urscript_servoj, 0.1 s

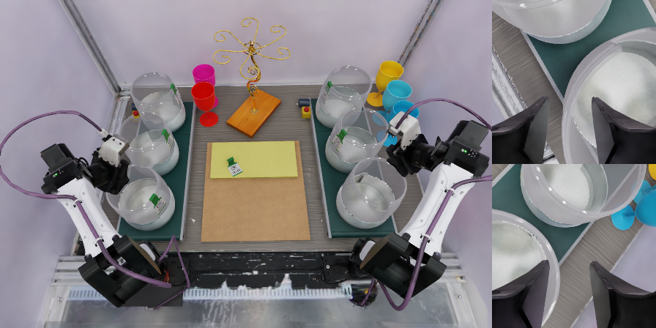R joints -38 66 72 -67 -43 -75, 254 -388 246, 70 32 -64, 61 -73 31, 42. L joints 40 63 58 -59 38 63, 234 394 185, 66 -25 -71, -48 -86 -14, 40. Camera -169 8 955, 49 2 -87, -1 -100 -2
servoj([-0.6685, 1.1526, 1.2504, -1.1723, -0.7512, -1.3059]) # right
rq_move(135) # right
servoj([0.6914, 1.0971, 1.0184, -1.0276, 0.6618, 1.0966]) # left
rq_move(139) # left

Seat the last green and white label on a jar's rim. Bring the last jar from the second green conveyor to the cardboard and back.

rq_move(138) # right
servoj([0.6935, 1.0021, 1.0659, -1.0213, 0.6699, 1.1068]) # left
